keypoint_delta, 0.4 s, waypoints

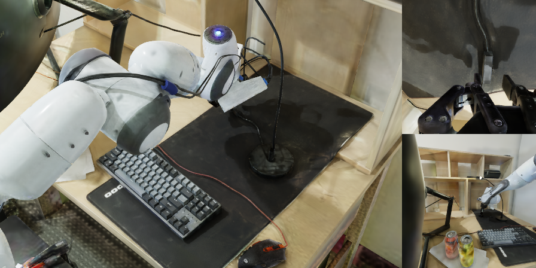R 91 948 1141, 15 92 36, -88 29 -37, 40. Camera 995, 0 69 73, 100 0 0

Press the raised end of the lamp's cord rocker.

R506512507490503501499499499
